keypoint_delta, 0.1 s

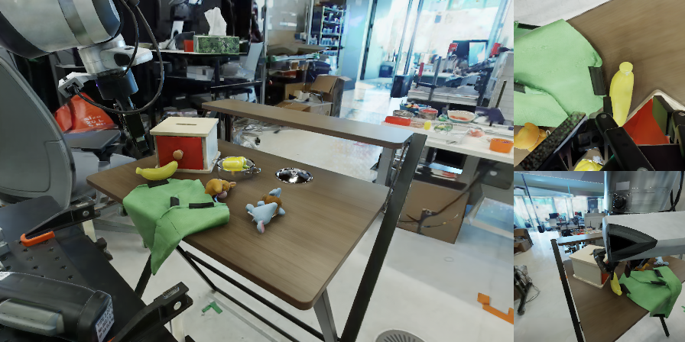R -266 227 653, 20 98 7, -52 4 85, 44. Camera 323, 1 40 91, 100 -3 0

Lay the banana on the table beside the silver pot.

R499540503504499504513499499
